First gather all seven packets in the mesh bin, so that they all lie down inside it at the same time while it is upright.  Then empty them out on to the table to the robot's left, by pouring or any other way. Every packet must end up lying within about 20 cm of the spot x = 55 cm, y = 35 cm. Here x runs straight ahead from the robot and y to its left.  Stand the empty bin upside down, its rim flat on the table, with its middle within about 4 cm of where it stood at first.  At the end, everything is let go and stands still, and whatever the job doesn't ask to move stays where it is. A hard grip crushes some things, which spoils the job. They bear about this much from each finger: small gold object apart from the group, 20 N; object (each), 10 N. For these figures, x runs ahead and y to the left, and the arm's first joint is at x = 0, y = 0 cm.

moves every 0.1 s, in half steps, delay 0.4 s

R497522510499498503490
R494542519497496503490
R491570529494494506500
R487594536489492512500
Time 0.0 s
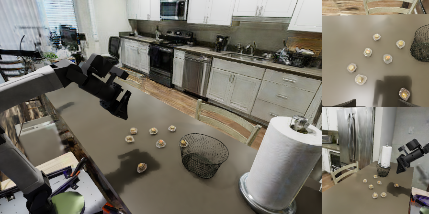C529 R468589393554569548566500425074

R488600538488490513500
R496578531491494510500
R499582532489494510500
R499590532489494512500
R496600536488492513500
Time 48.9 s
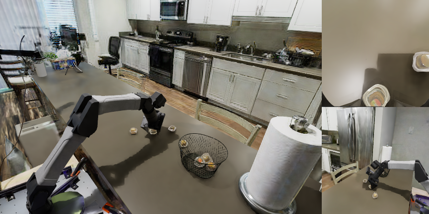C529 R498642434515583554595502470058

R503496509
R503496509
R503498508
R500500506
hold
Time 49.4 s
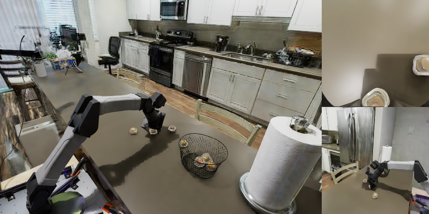C529 R499642435516582555596501470058

hold
R497504497
R497504497
R497504497
R499500496
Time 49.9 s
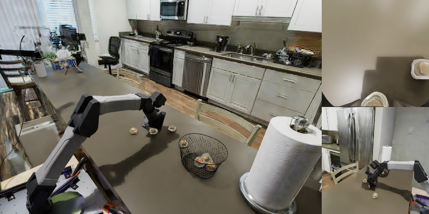C529 R500641437517581557596500471058

hold
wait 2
R499500496498500501476
R499500498498500501476
R499500498498500501489
hold
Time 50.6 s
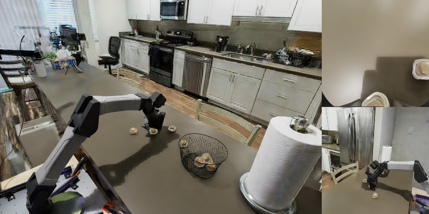C529 R500641437517581556596500471058

hold
hold
hold
hold
hold
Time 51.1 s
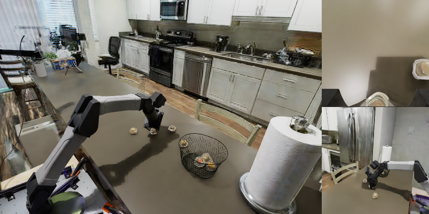C529 R499641436517581556596500471036

hold
R503500503
R505498502
R505498502
R505500502
R505500502
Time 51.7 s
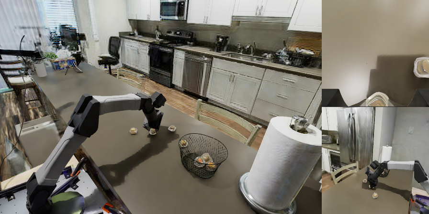C529 R499641436516582555596501471036

R503500503
R503498503
R503498503
hold
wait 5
R501478497
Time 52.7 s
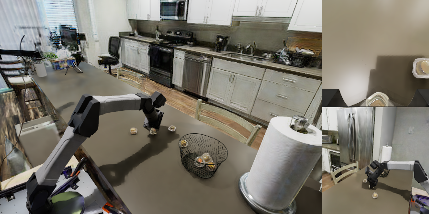C529 R499641436516581556596500471036

R503454497
R515416482505500496500
R523388462506500494500
R535386439509514495500
R551386416513528495500
R559404405514540497500
R557408405516546497500
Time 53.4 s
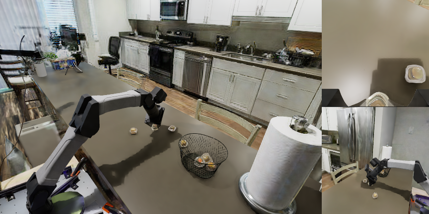C529 R502631438520578559596497472036

R555408417517546494500
R552410426518546491500
R540420445518536491500
R543428447518538491500
R549430442518542491500
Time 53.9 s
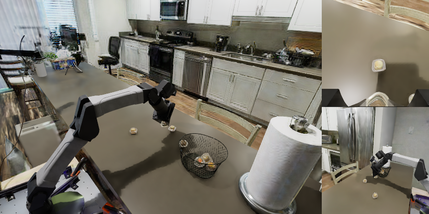C529 R515620424533574558589496454036

R541438447516536492500
R549438440517540490500
R554436436519542489500
R541440449517536490500
R545444442517538490500
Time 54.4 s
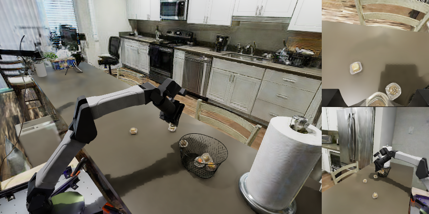C529 R525614414548570553575498434036

R550448438517542490500
R539452450516534490500
R548460443516538490500
R554468438517542490500
R544472450516536492500
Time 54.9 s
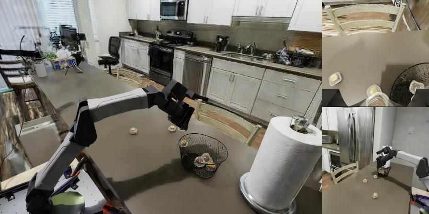C529 R536611404562564545557501418036

R550484444516538492500
R557500439517542494500
R546506452513534495500
R553524447514538497500
R556536444515540499500
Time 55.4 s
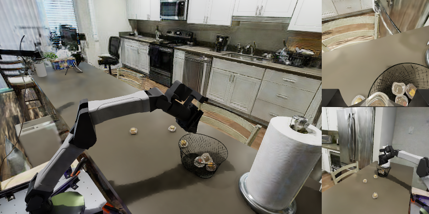C529 R545607395574558534539505408036

R550532450514536497500
R551542448512536498500
R551544448512536498500
R551548452514536497500
R537538461510528499500
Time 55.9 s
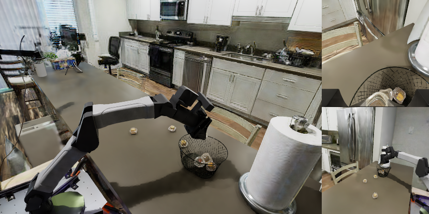C529 R554612386582554521518510402036

R527534469507518502500
R520524478504512501500
R519520483504508501500
R515522484503506501500
R515522482503506503500
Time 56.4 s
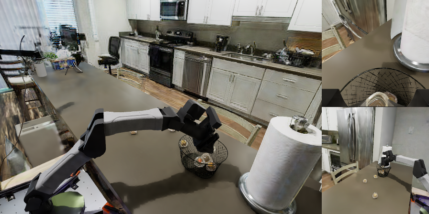C529 R561622379583555509501514401036

R511518483503504503500
R511514483
R507514483
R505514485501504504500
R506518487
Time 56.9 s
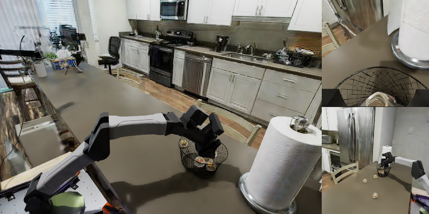C529 R564627379583555508500514401036

R504514488
R502512487
R500506487
R500506487
R500506487
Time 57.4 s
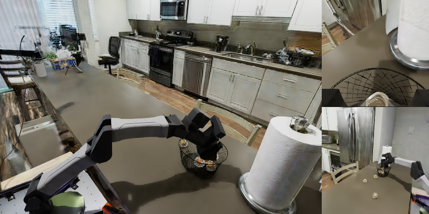C529 R565630378583556507499514401036

R500506487
R500506487
R499506492
R499504496
R497504503
R496504506
R498504505
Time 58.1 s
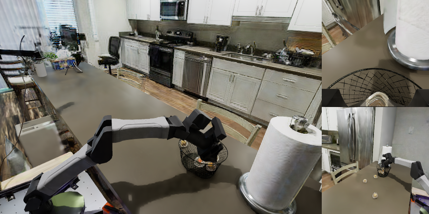C529 R565630376583556506497514401036

R498500505
hold
R499496503
hold
R500496500
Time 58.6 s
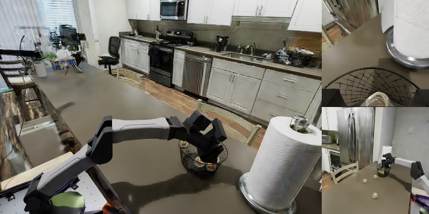C529 R565631376582557505497514401036

R500496500
hold
R500496500
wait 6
R498482501501500497512
R498470501502500495512
R490426501504500486507
R480382505505500479500
R457350515505498479500
R468358518505498479500
R452358532504498482500
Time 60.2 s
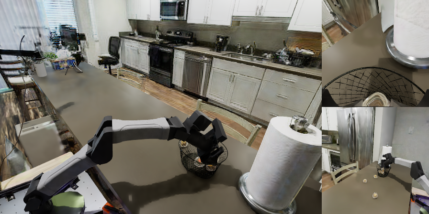C529 R565631376582557506497514401049

R435404538501498496500
R419444540497498510500
R408468539494500519500
R403488537492500524500
R401494531490502525500
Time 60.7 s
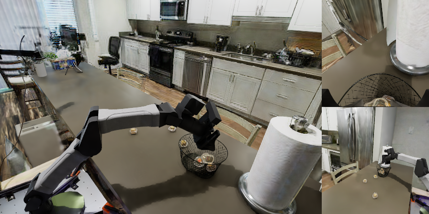C529 R559609380587548509501517402048

R400488529489502523500
R426480514493504515500
R426478514494504513500
R424478514494504513500
R414478522492504513500
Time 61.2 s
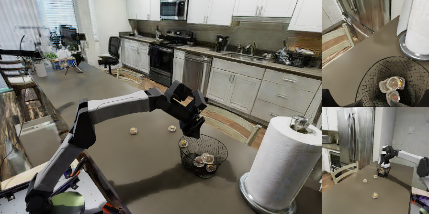C529 R543608390579560510503513401048

R431476516495504510500
R427482522494502508500
R425486521494502508500
R415488524493504509500
R434486513496504506500
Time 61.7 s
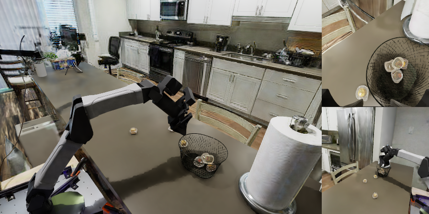C529 R532609396573568508502510400048

R432494518496504506500
R429500517496504506500
R420504520496504506500
R439496513497504503500
R437494520498504501500
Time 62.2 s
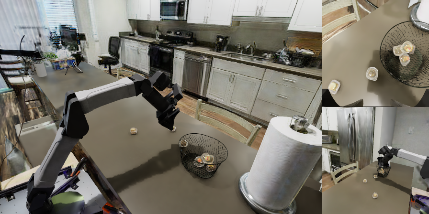C529 R518609405568573508505507400048

R435494521498504501500
R423502523496504501500
R442496516
R441498519498504501500
R438500518498506501500
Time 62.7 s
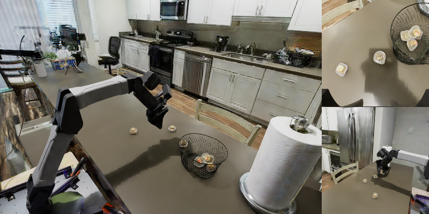C529 R507613410565576507505505400048

R428506519499506503500
R444500509
R440500515498504501500
R438502518498504501500
R429506521
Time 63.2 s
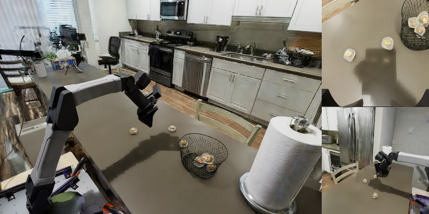C529 R494616418562578505505503400048

R445502511
R441504514498504501500
R442504516498504501500
R440508517
R450510514498504501500
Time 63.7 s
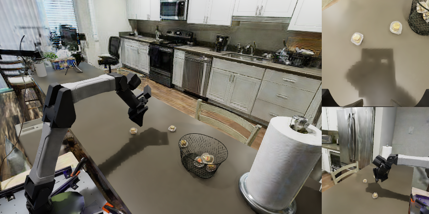C529 R481621425560580505507501400048

R455516512
R466518506496506501500
R471522502496506499500
R475524501494506500500
R475526501494504500500
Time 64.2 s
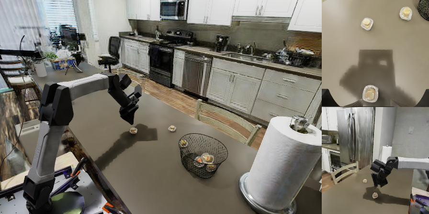C529 R470622431558581507508503400048

R479524501494502500500
R485526499494504500500
R487526498493504498500
R485528499491502499500
R485530499491502499500
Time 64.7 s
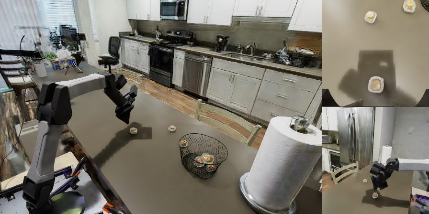C529 R466623433558581507507504400048

R489528498492502501500
R495526493492502501500
R499524492492502501500
R499522490491502499500
R499522490491502499500
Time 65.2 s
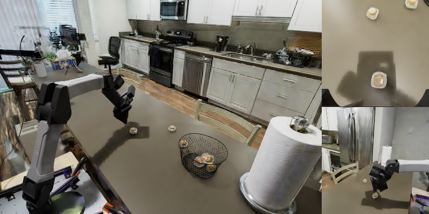C529 R463624435558581507506504400048

R499522490491502499500
R499520492494502500500
R499512496
R499504498
hold
R500496500
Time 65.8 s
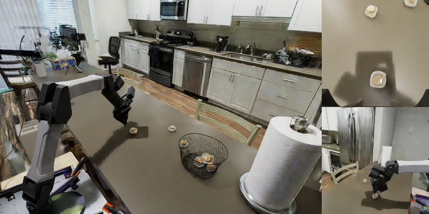C529 R462626434558581505505502400048

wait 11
R515520501500506500506
R529538503500510500506
R537550504500514500500
R534548505500512500500
R534546505500508500500
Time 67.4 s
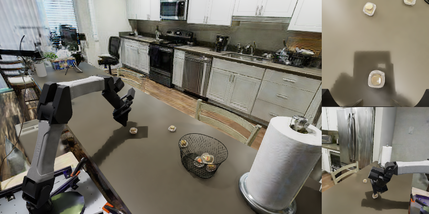C529 R462628434558581503505500400049

R530540506
R531534508
R528534507
R525534506
R524532506
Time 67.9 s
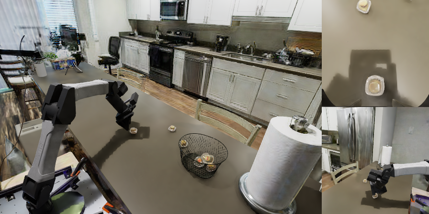C529 R466634434558582500500500400055

R522532507
R520532508
R518530504
R514526504
R512522504
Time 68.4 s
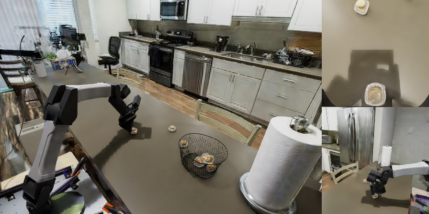C529 R469637434559581500498501400055

R508518506
R508518504
R508518504
R508518504
R505516502
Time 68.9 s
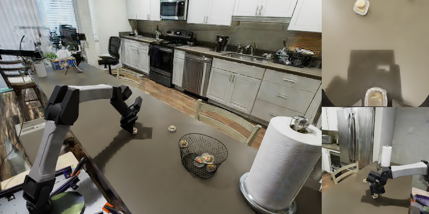C529 R471639434559581500498502400055

R503510503
hold
hold
hold
hold
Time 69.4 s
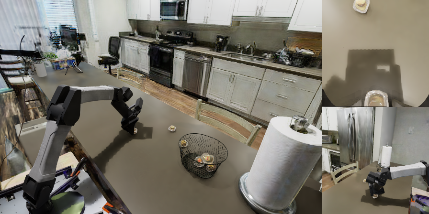C529 R472641434559581499499500400055

hold
hold
R500498500500502500478
R500498500500502500478
R500496500502502499490
hold
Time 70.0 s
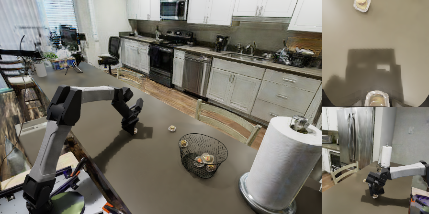C529 R472642434558581500499500400055

hold
hold
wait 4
R505476496
R508454493
R529418481
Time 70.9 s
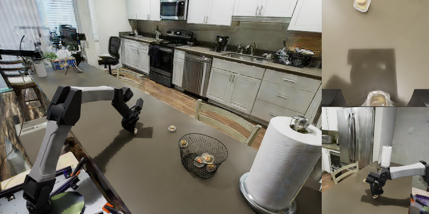C529 R472642434558581500499501400034

R551392469499498498500
R570390452499494496500
R577400436494490496500
R578422426490484495500
R576424428489480493500
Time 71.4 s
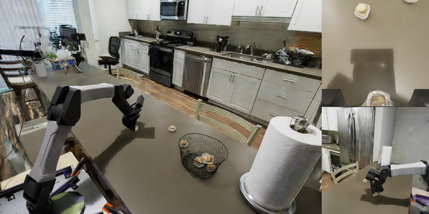C529 R476632434559581501497504400034

R571430438491478493500
R565430449495476491500
R559438458497476491500
R558452460497478491500
R563454463499478490500
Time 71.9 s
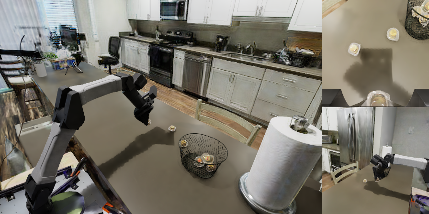C529 R493618423562578501498503400034

R571452466502480487500
R578454468504480482500
R580468469503480480500
R578478470501478480500
R578482470500478481500
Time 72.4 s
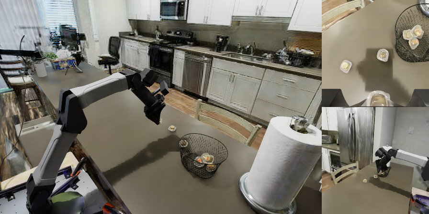C529 R506609412565576506506502400034

R580478469501478480500
R583478470501480478500
R585488472499480479500
R588500473499480479500
R589508475500480481500
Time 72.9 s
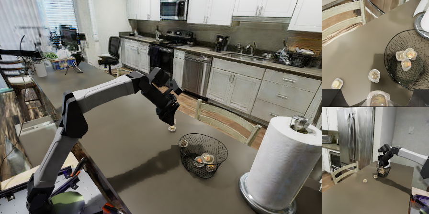C529 R522604403571569513513505401034

R589518475498480482500
R587526475498480482500
R584530479498480482500
R576540486497482486500
R568554488495484491500
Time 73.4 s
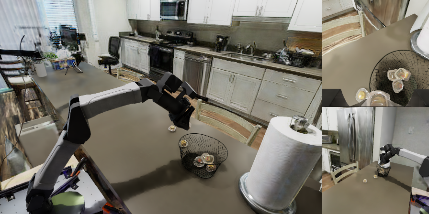C529 R537604394576562519520505402034

R559564494494486496500
R542546500496488495500
R530536502497490497500
R525522504497492497500
R524522506497492497500
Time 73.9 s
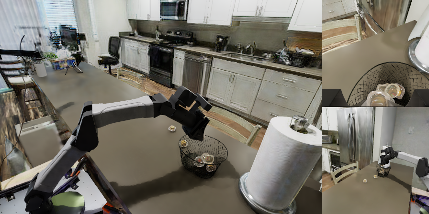C529 R552615387578559523527502404034

R520528503497494499500
R515532499496496501500
R514528497
R514524497
R515520499496496499500
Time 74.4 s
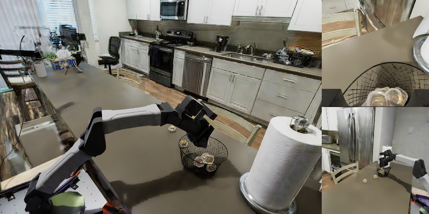C529 R555621387576560525530502405034

R515524499
R513528500
R506526498496496501500
R506518498
R506516498
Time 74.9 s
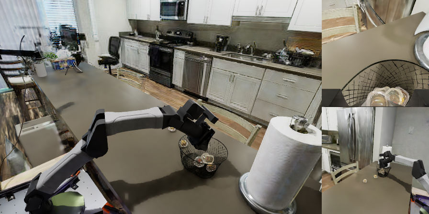C529 R556625387575561525530502405034

R506516498
R506516498
R506516498
R506516498
R504516499
R502512499
R500506500
